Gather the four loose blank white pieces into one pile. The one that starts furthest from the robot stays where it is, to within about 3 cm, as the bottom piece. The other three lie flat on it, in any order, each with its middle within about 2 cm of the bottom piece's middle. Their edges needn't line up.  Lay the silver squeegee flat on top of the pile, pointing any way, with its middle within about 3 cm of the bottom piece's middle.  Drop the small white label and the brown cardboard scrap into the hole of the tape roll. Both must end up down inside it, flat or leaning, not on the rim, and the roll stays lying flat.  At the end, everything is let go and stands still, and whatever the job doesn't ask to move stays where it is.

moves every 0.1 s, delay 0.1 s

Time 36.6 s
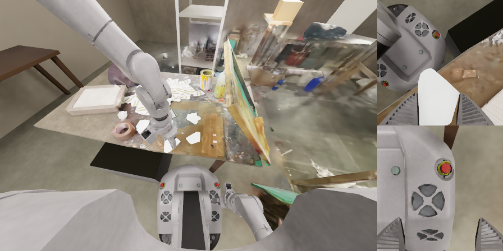C556 R559739244500600503600500500119e547590190 L470638310500600501428500569065e437475301 E500555

L501496498
L501499497
L501499497
L502499498
L501499498
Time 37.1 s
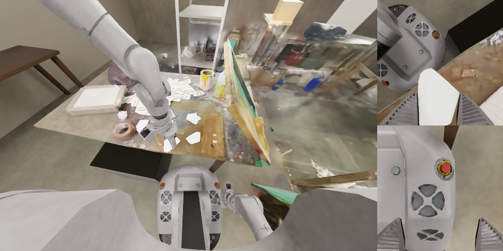C556 R559739244500600503600500500119e547590190 L470636309501600501428500569065e436474300 E500555

hold
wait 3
L500495500
L500489500
L501491501
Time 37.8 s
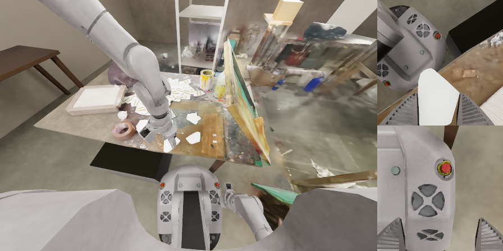C556 R559739244500600503600500500119e547590190 L470635309501600500428500569065e436473299 E500555

L501496501
hold
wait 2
L501501503500499501500e502501502
L502502512501497501500e504504504
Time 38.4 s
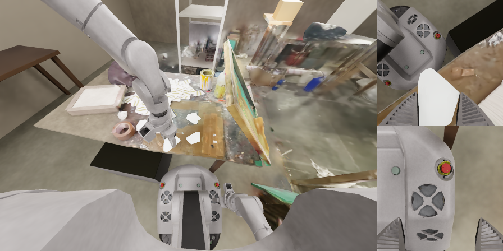C556 R559739244500600503600500500119e547590190 L471633309501600500427500569065e436472298 E500555

L503505524502495502500e506508507
L505508535503493502500e509512511
L508510543504490502500e511516513
L511511549505488502500e513520515
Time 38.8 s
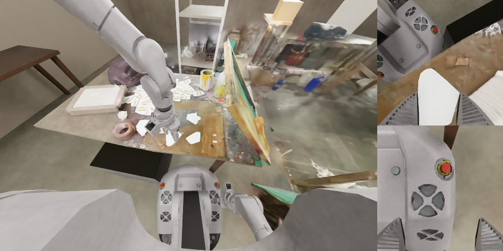C556 R559739244500600503600500500119e547590190 L473635320499600504422497562065e438475301 E500555

L513512552505486502500e515524516
L516513552504485502500e516527517
L518513551504484501500e517530517
L520514547503483501500e518532516
